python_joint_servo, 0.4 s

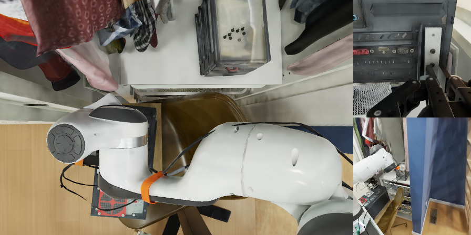R joints -6 72 58 -115 -100 125 95, 343 462 -68, 18 5 -98, -28 96 0, 13. Camera 372 317 731, 5 -7 -100, 37 -93 8
arm.servo_j([-0.097, 1.259, 1.017, -2.003, -1.740, 2.185, 1.664])
arm.gripper.move(0.013)

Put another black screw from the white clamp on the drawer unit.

arm.servo_j([-0.102, 1.257, 1.020, -2.005, -1.741, 2.184, 1.652])
